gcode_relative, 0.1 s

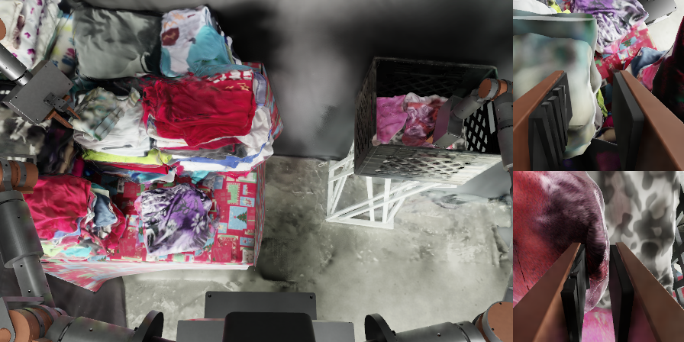R 620 -570 134, -2 10 -99, -95 32 5, 12. L 540 527 379, -27 -39 -88, -90 43 8, 22. Camera 54 13 1268, 36 1 -93, 1 -100 0

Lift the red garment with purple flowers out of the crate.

T1 G91 G1 X0.5 Y0.5 Z4.5 A-0.1 B-0.6 C-0.1 S0.0
T2 G91 G1 X0.0 Y0.9 Z-0.7 A0.1 B-0.1 C-0.1 S36.5
